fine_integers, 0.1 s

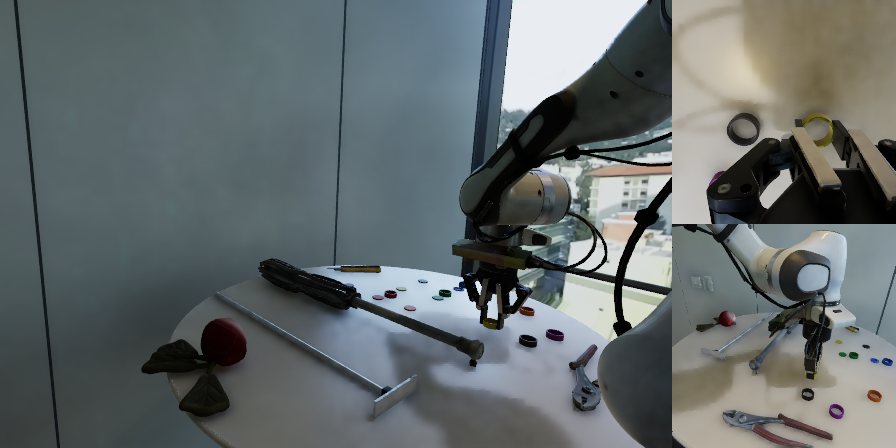R 348 -281 27, 0 0 -100, 100 5 0, 33. Camera 18 470 347, 74 -66 -16, -66 -75 4
34769,-28056,2650,21653,22732,-1,3252

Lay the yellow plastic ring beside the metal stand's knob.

33154,-23989,7502,21666,22838,42,32
